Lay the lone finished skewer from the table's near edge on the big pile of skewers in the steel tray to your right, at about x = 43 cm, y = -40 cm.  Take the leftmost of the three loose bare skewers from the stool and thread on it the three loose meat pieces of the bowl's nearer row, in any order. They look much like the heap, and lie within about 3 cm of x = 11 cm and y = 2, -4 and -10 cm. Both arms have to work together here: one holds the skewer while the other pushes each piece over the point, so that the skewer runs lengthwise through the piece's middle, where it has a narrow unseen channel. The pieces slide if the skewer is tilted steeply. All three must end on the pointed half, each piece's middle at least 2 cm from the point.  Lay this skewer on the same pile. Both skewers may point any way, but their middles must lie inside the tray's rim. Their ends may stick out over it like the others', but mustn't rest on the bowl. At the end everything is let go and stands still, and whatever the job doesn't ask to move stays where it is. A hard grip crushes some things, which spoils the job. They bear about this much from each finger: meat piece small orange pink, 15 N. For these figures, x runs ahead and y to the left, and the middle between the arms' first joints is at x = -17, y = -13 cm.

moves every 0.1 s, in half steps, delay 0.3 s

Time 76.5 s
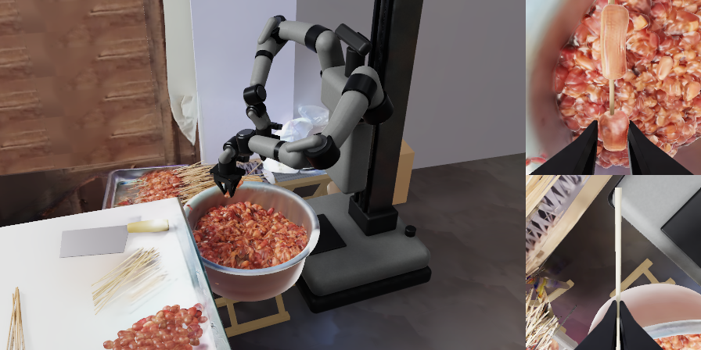C535 R504793692501600500586500450002e519692753 L474793639500600500587500450024e543716584

L507498515
L507500511
L504498506
hold
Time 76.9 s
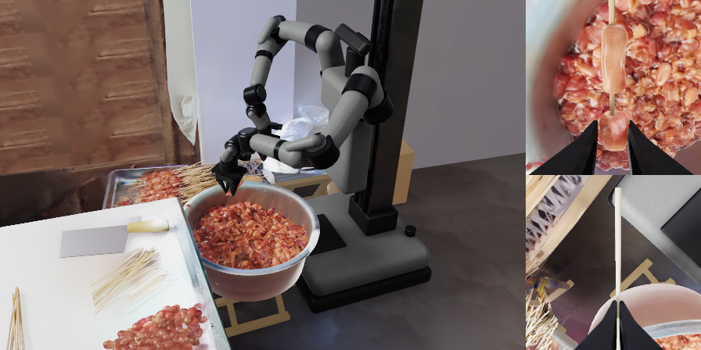C535 R504793692501600500586500450002e519692753 L475793641500600500587500450024e542716585

hold
hold
L500500500500498500516
L500500500501498498516
L498500495508500494510
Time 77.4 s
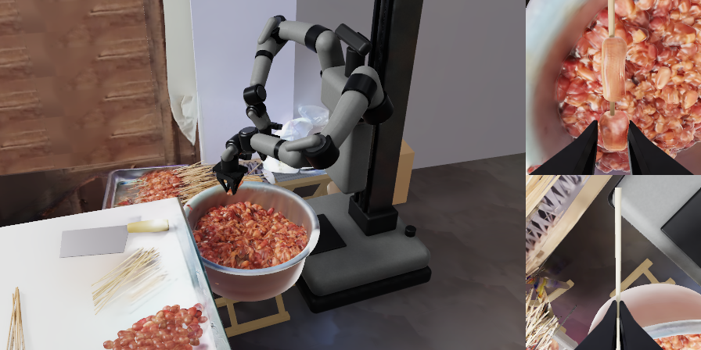C535 R504793692501600500586500450002e519692753 L476793642500600500586500450024e542716585

L495500490516500491500
L490502482524498487500
L493512472526496481500
L499514478518496485500
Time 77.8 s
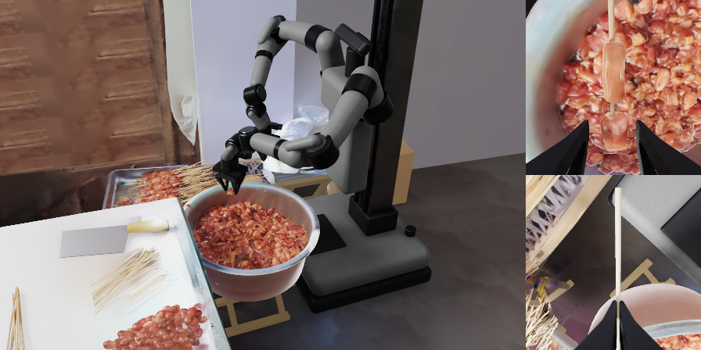C535 R504793692501600500586500450002e519692753 L476792644501600503586501449038e542716585

L501510485515498488500
L501504492518500490500
L495506483519498488500
L500508489512498489500
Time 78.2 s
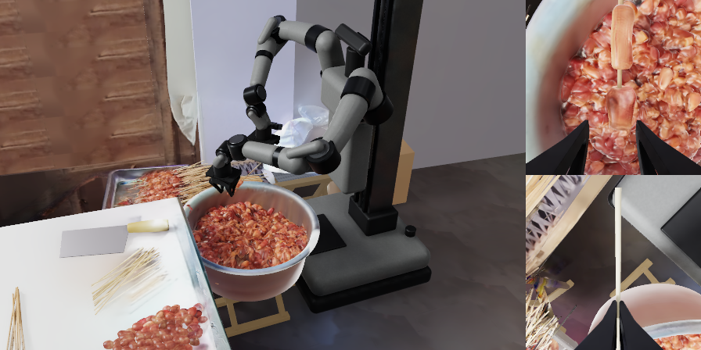C535 R504793692501600500586500450002e519692753 L473792640509598517586501450038e543719583

L501508490514498490500
L498504493518500490500
L496506488513498492500e494500504
L501508496506498494495e494490504
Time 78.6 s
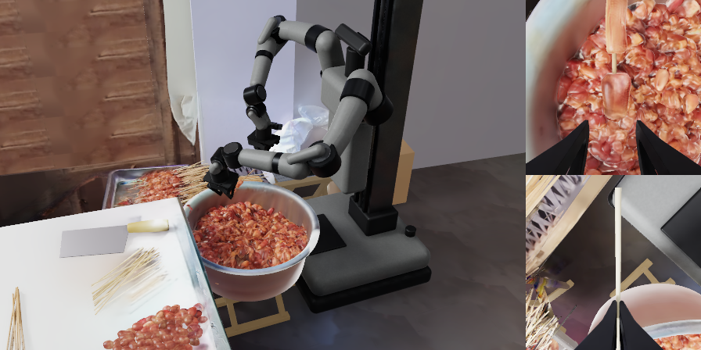C535 R504793692501600500586500450002e519692753 L473792637515595526586500450038e544721583

L500502506504500499495
L491494507503500503495
L495498502504500501495
L495498502502498501495
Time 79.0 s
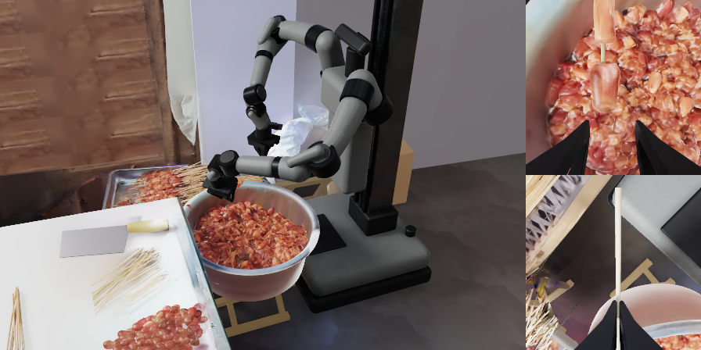C535 R504793692501600500586500450002e519692753 L473793635521592532587498450035e544722583

L497498503502498501495
L497498503502500501495
L497498503502500501495
L498500499502498501495
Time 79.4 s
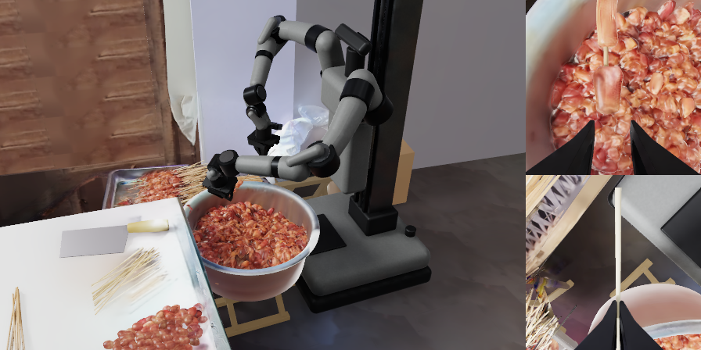C535 R504793692501600500586500450002e519692753 L473793635521592532586499449028e543721583

L498500499500498500495
L501500498500500500495
L501500498500500500495
L501500498500500500495
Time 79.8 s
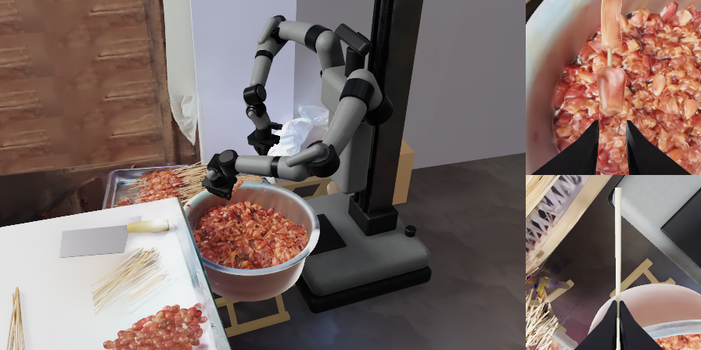C535 R504793692501600500586500450002e519692753 L473793636520592533586499450021e543721583

L500500500500500500495
hold
hold
hold
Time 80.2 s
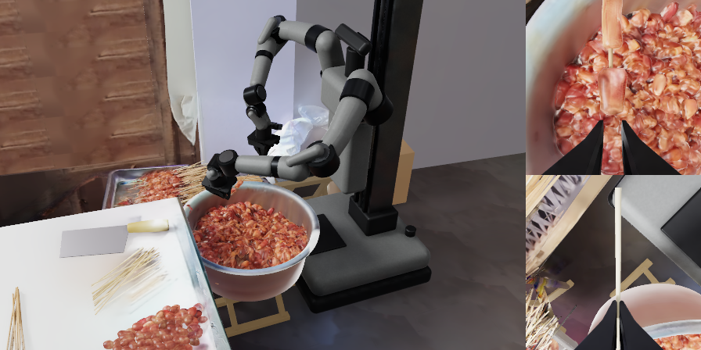C535 R504793692501600500586500450002e519692753 L473793636520592533586499450014e543721583

hold
L503500503
L506500508
L507502511
L505500515
L508502513
L509500516
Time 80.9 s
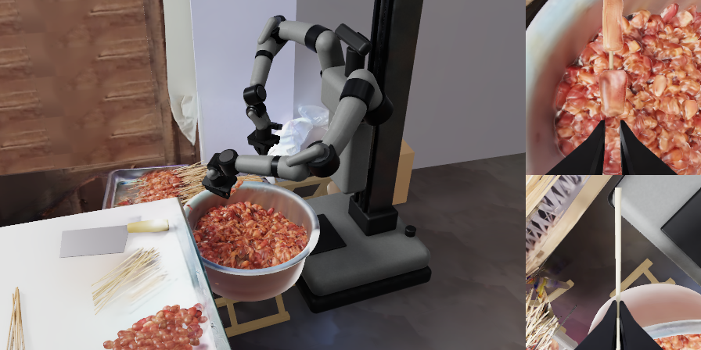C535 R504793692501600500586500450002e519692753 L473792637520592534586500449012e543721583

L511500517e497486501
L511502517e497486503
L509500518
L505498515
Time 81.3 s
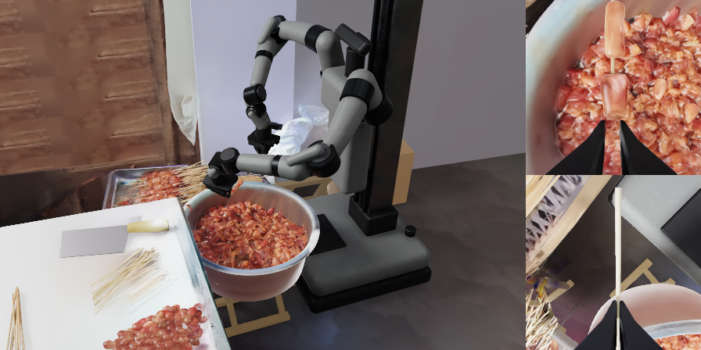C535 R504793692501600500586499450002e519692753 L473792638519592533587500450012e543721583

L507498517
L507498517
L507500515
L507498515
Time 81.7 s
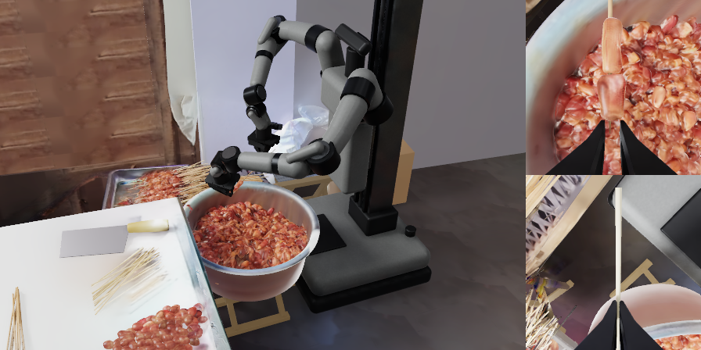C535 R504793692501600500586499450002e519692753 L475793640520592534587500450012e543719583

L508498513
L507500515
L506500513
L506500513
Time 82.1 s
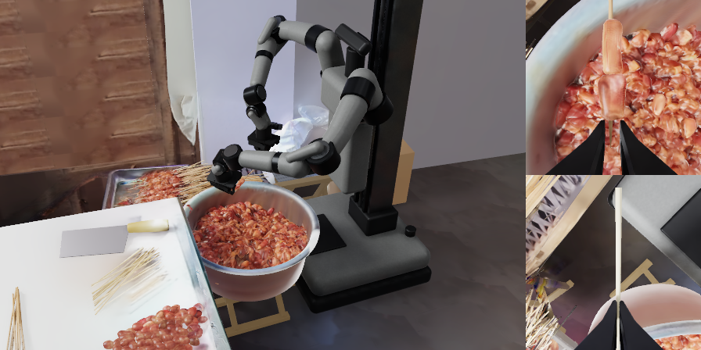C535 R504793692501600500586499450002e519692753 L476793643520592534587500450012e543719583

L507498515
L508500513
L508500513
L508500513
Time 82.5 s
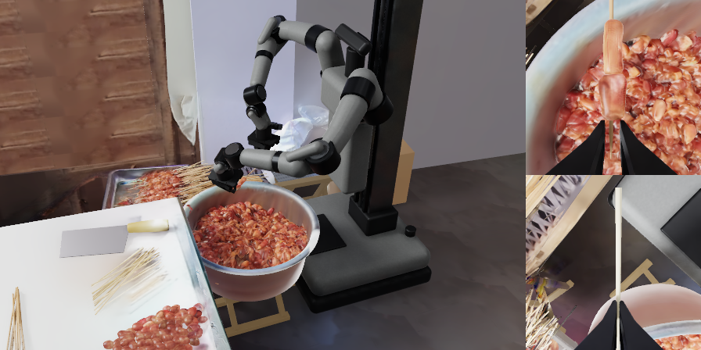C535 R504793692501600500586499450002e519692753 L478793645520592534587500450012e543719583

L508498513
L504498508
L501500504
hold
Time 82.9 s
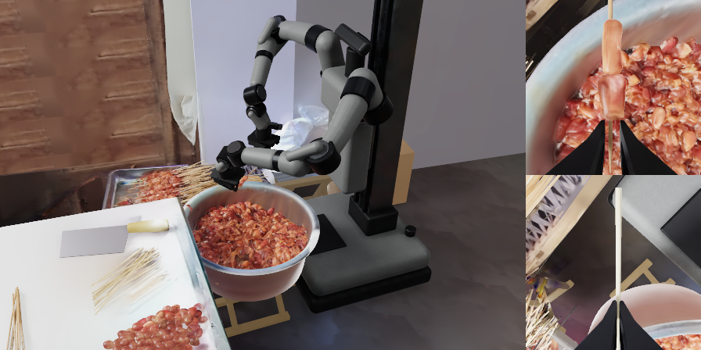C535 R504793692501600500586499450002e519692753 L479793647520592534587500450012e543719584

hold
L506468483497502503528
L512438466492504506528
L536450458486506510518
L556486454482506510500
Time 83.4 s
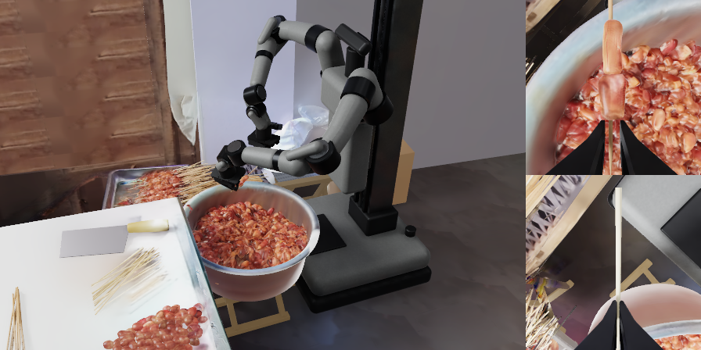C535 R504793692501600500586499450002e519692753 L480792648520592534586500449017e544718583

L570508463482508509500
L564520463482512510500
L552522461482518515500e546486478
L541520468487516512500e538496482
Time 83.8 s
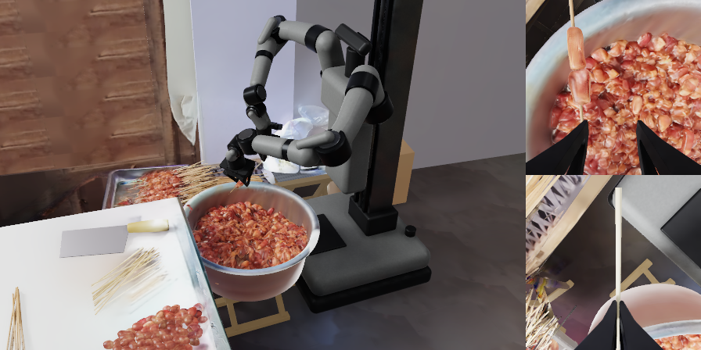C535 R504793692501600500586499450002e519692753 L488785643516596525583501444039e551709578

L543536473490522509500
L548552477490530509500
L532536488494520504500
L525536490497520503500
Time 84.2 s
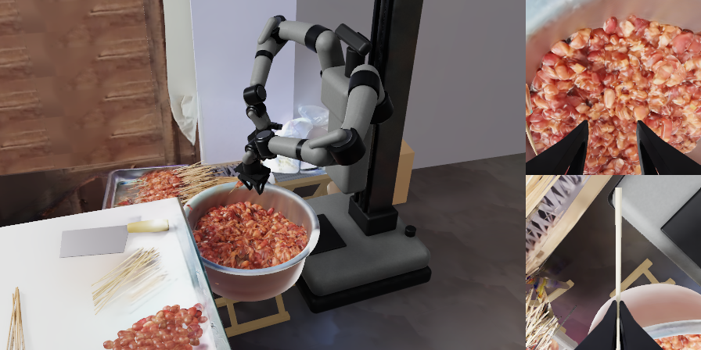C535 R504793692501600500586499450002e519692753 L498789636509599513576501436039e558706574

L525548483495530509500
L522540486496522505500
L524540485496516501500e510522495
L516536484495520507500
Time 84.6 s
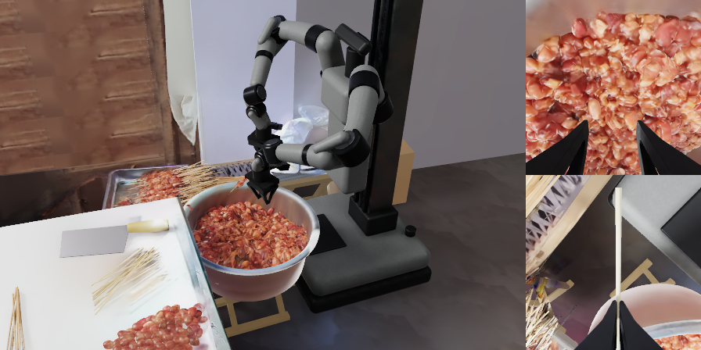C535 R504793692501600500586499450002e519692753 L504796634505600507563502423039e561707573

L522540485496522505500
L520528492498514499500
L512522491497510501500
L511522493497512503500
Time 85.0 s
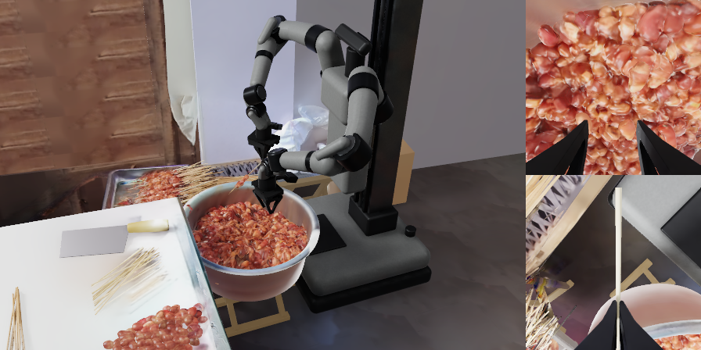C535 R504793692501600500586499450002e519692753 L508804631502600503551501414039e562710573

L515524493497512501500
L515522495500510500500
L510518495499508502500
L510518495497508501500
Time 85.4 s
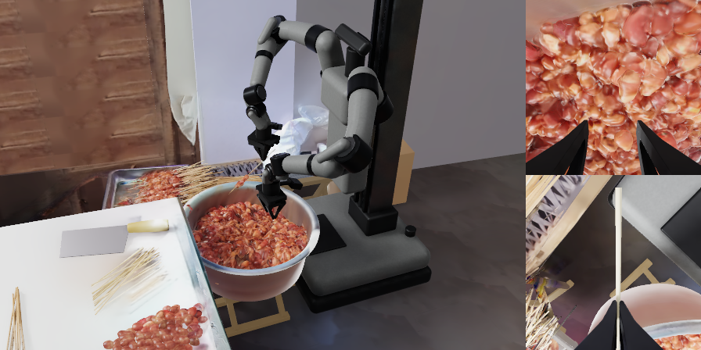C535 R504793692501600500586499450002e519692753 L510808630501600501545500410039e562711573

L513520494498508499500
L511518493498508499500
L508512496
L507508498
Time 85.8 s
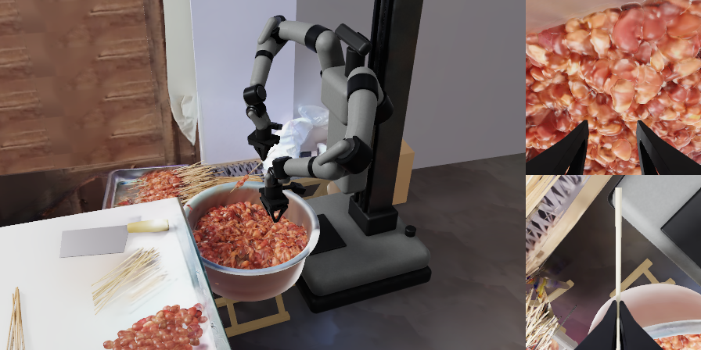C535 R504793692501600500586499450002e519692753 L512811629500600500540500408039e562711573

L504506499
L504506499
L504506499
L504506499
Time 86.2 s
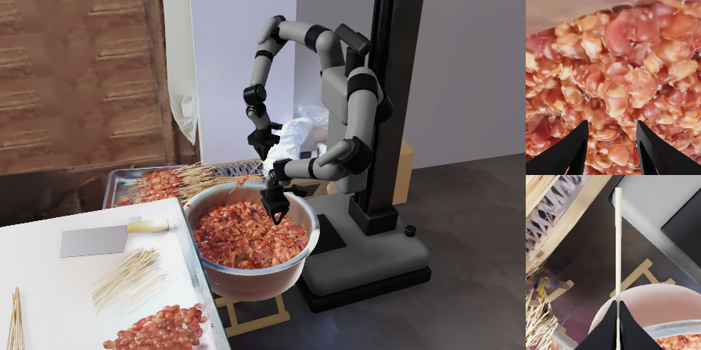C535 R504793692501600500586499450002e519692753 L512812628500600499538499408039e563712573

L504504501
hold
hold
hold
hold
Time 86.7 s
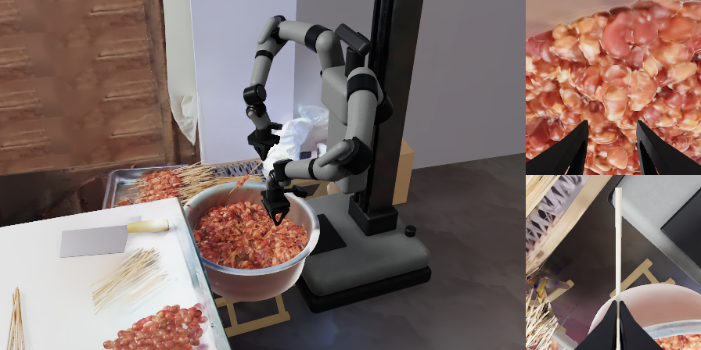C535 R504793692501600500586499450002e519692753 L513813628500600499538499407039e563712573

L504504501500508500500
L506510500499516502500
L508510501500516500500
L506510502500512500500
L501510503502512501500
L503510503502508501500
L502510501
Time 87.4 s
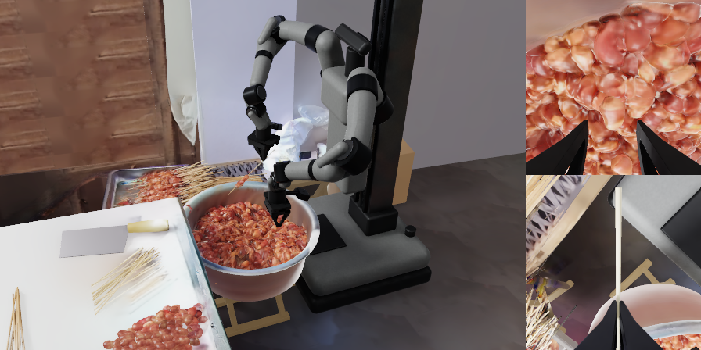C535 R504793692501600500586499450002e519692753 L514815628500600499529499404039e562713573

L500510500
L498512499
L498512499
L499512502
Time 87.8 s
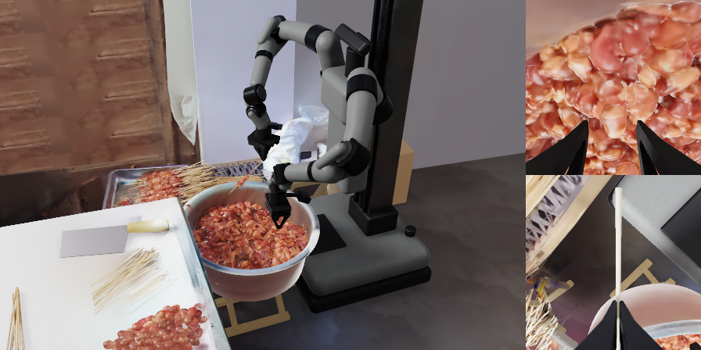C535 R504793692501600500586499450002e519692753 L515817628500600500524500403039e561714573

L499512502
L498510499
L498508499
L498506499
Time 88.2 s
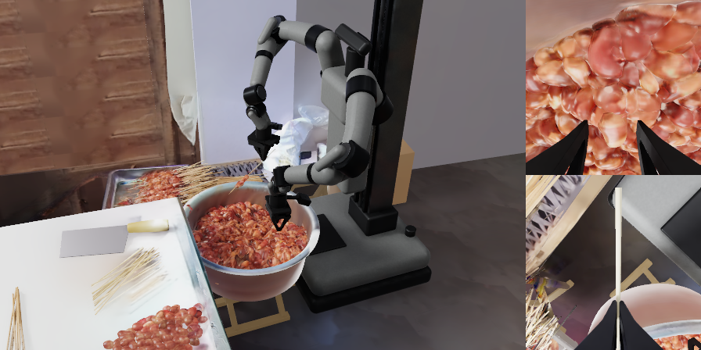C535 R504793692501600500586499450002e519692753 L515819628500600500524500403039e561715574

L499506502
L500500500
hold
hold
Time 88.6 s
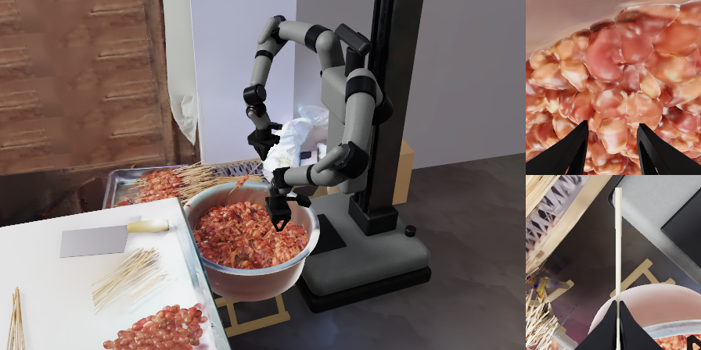C535 R504793692501600500586499450002e519692753 L515820628500600500523500403039e561716574

hold
L500500500500500500495
L500500500500500500495
L500500500500500500495
L500502500500500500495
L500502500500500500495
L500500500500500500495
L500500500500500500495
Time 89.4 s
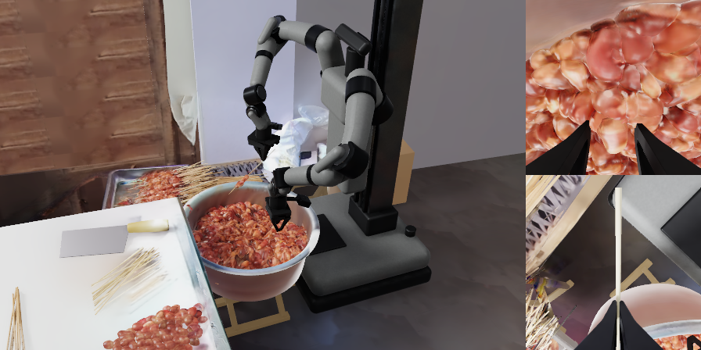C535 R504793692501600500586499450002e519692753 L515820628500600500523500403035e561716574

L500502500500500500495
L501502498500500500495
L501502498500500500495
L500502500500500500495
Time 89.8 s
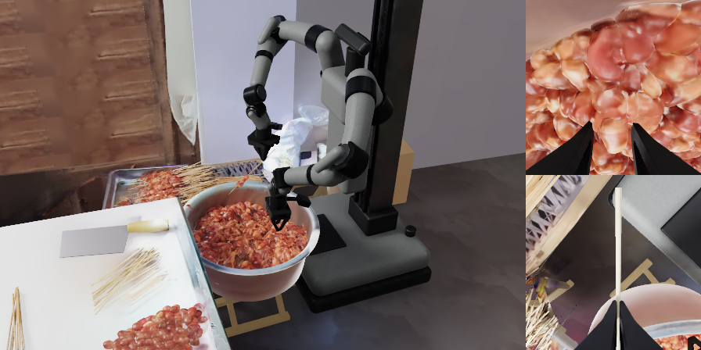C535 R504793692501600500586499450002e519692753 L515820628500600500523500403030e560716574

L500502500500498500495
L500502500500498500495
hold
hold
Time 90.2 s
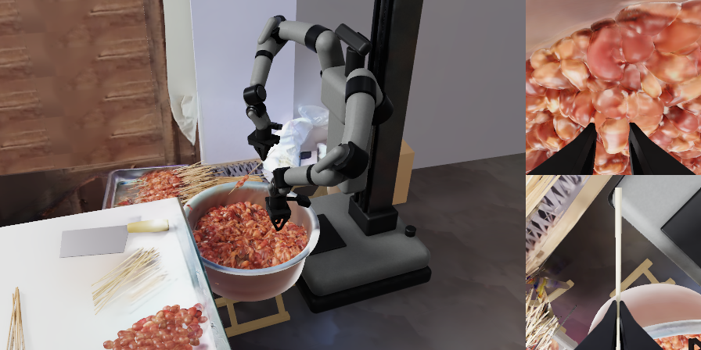C535 R504793692501600500586499450002e519692753 L515820628500600500523500403025e560716574

hold
L502500501500500500508
L503500499
L501500498
hold
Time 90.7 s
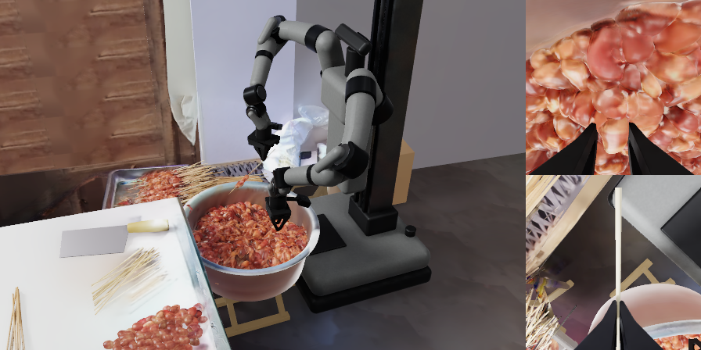C535 R504793692501600500586499450002e519692753 L515820628500600500523500403024e561716574

L491460497500492500500
L479420493500484500500
L455414484497472501500
L429432467494462504500
L433450466496460501500e506494494
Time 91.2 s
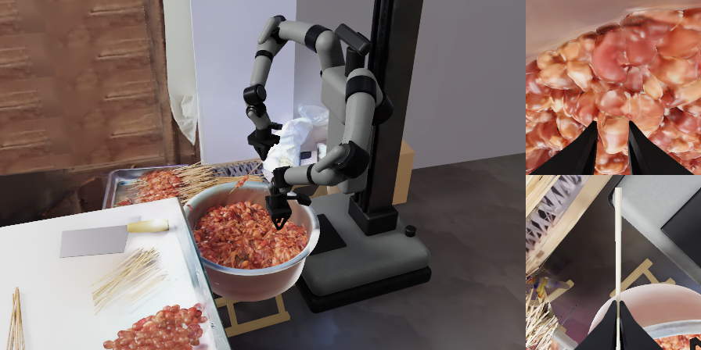C535 R504793692501600500586499450002e519692753 L516817630502600502526501403024e561715574

L439456468498460499500e505502493
L442460471498458499500
L451462477498460499500
L443460476498462499500
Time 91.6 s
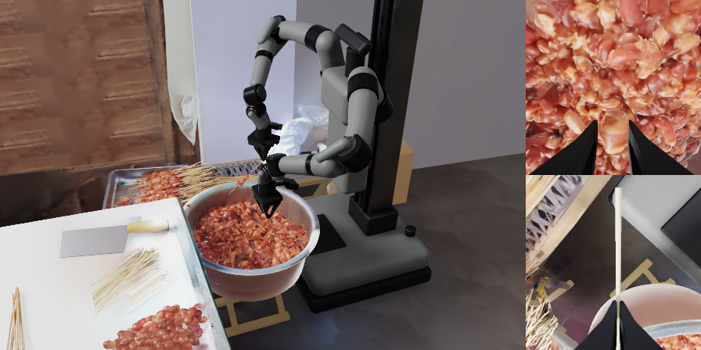C535 R504793692501600500586499450002e519692753 L504804626500600501549501413024e562710573

L432454476498462499500
L455470484498476499500
L453472494497484501500e483512505
L439470493498478499500e473520510
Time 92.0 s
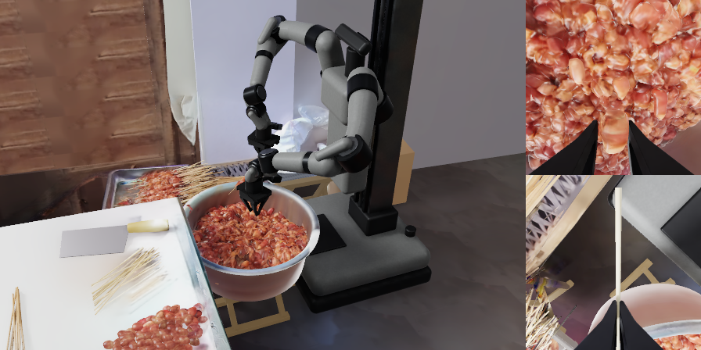C535 R504793692501600500586499450002e519692753 L494798621501600501572500431024e561710572

L430470495500474500500
L435482505500486500500
L433490515
L436494518503498499500
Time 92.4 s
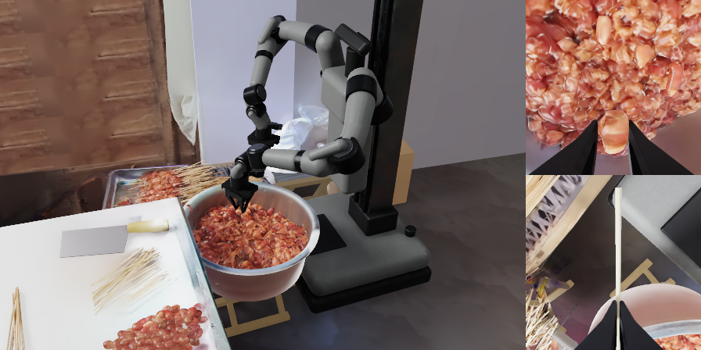C535 R504793692501600500586499450002e519692753 L483793618500600500583500444024e557713574

L449490514
L475494523
L494498530
L500498532
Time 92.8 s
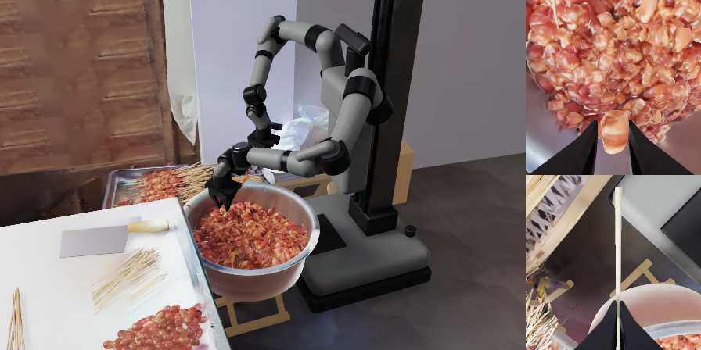C535 R504793692501600500586499450002e519692753 L470792620500600501586500449024e549716578

L500498523
L501498522
L498496518
L498494516
